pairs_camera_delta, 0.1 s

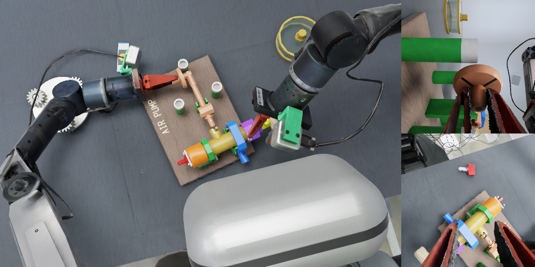R 112 -2 805, -40 62 68, -91 -30 -28, 29. L -63 -118 989, 98 -18 3, 0 -16 -99, 14. Camera 1037, 0 -17 -98

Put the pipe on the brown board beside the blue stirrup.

R: position x=+0 y=+0 z=+0 grip=+1 | L: position x=+1 y=+4 z=+3 rotation rx=+0.1 ry=+0.0 rz=+0.0 grip=-14
